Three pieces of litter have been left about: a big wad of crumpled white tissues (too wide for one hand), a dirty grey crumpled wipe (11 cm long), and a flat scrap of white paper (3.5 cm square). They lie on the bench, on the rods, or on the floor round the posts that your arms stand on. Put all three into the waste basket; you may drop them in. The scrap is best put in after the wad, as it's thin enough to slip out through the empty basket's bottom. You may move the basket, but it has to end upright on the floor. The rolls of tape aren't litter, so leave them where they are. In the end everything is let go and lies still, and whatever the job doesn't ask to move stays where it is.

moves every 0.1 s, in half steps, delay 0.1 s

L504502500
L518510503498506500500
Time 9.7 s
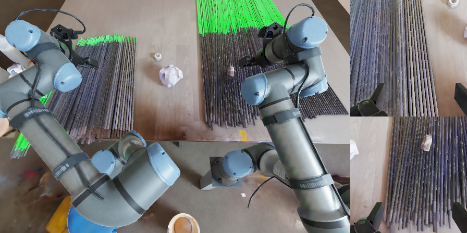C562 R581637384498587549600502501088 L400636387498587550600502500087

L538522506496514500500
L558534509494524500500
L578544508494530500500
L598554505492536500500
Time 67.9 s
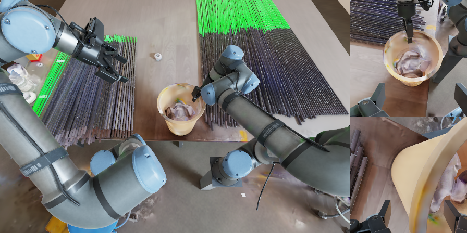C562 R528689374465593487413462469061 L457613358563577511517500401087

R500500500500500500460
R500500500500500500460
R500500500500500500467
R500500500500500500481
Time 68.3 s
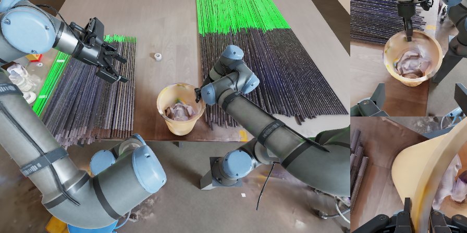C562 R528689374465593487413462469020 L457613358563577511517500401087

R500500500500500500481
R500500500500500500481
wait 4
R500494498
R500490498
R500476500
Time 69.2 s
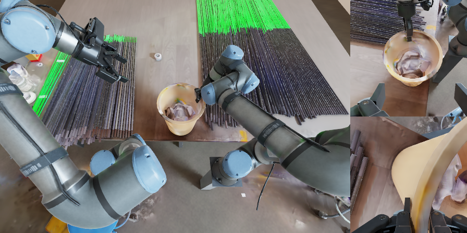C562 R528689374465593487413463469020 L457613358563577511517500401087

R500466502
R500448502
R500440500
R500424500
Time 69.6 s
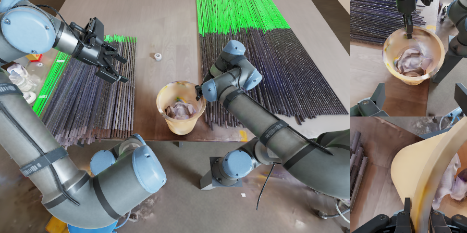C562 R528682374465593487413463469020 L457613358563577511517500401087

R500416500
R536416492502508500490
R573424484502516500490
R601430478502524500490
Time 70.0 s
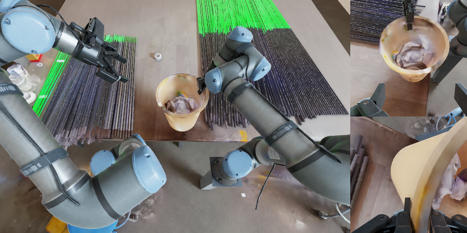C562 R532668373465593488412463471019 L457613358563577511517500401087

R597428477500524500490
R597430477500522500490
R597430477500522500490
R599430477500522500490
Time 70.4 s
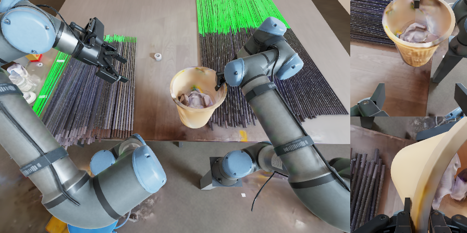C562 R552654369464593494408463485019 L457613358563577511517500401087

R597430477500522500490
R597430477502522500490
R597430477502522502490
R599430477500522502490
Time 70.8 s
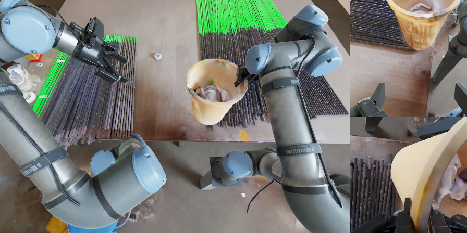C562 R570641364463593500407463498019 L457613358563577511517500401087

R597430477500522502490
R597432477500522500490
R597432477500524500490
R563456485500514500490
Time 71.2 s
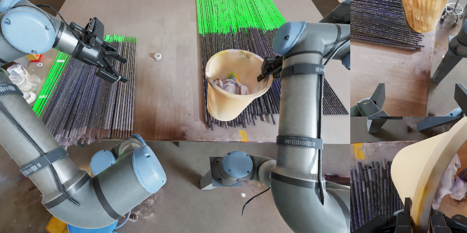C562 R588628360463593505408463512019 L457613358563577511517500401087

R526482493500506500490
hold
hold
hold
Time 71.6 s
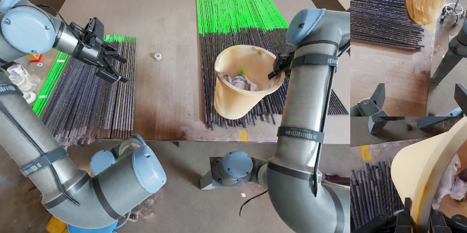C562 R592626359463593505408463514019 L457613358563577511517500401087

R506502500500502500490
R522506505500508500490
R547514511500518500490
R575524512500528500490
R602534510500536500490
R624542501500544500490
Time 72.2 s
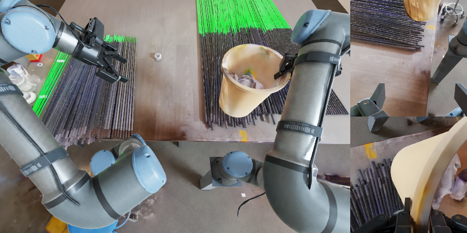C562 R601629361464593510411463525019 L457613358563577511517500401087

R645548488500550500490
R664554469500554500490
R677560448500558500490
R685568420500562500490
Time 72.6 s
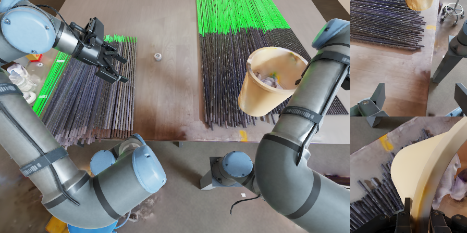C562 R628638358469593521423463552019 L457613358563577511517500401087

R684572392500564500490
R678574366500564500490
R665576341500564500490
R646578322500564500490
